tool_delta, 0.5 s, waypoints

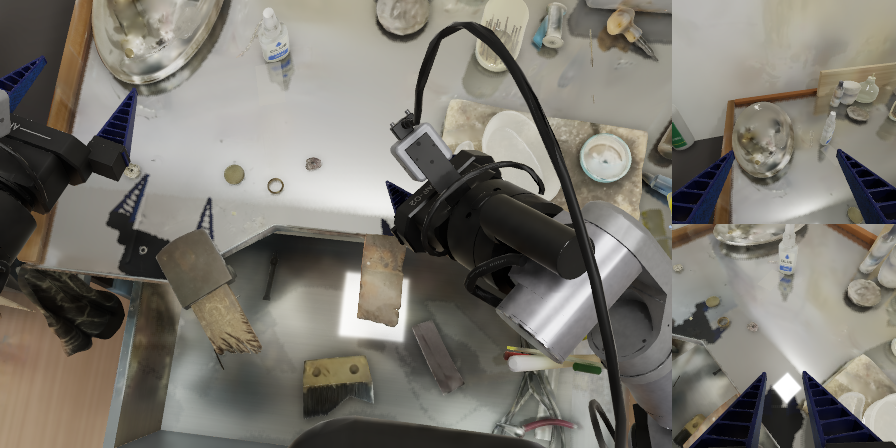R 54 772 255, -47 67 57, 74 -6 67, 38. L -275 667 323, 36 23 91, 93 -2 -36, 103. Camera 861, -3 97 25, 100 3 0

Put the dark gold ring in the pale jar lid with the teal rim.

R540396602525476482499
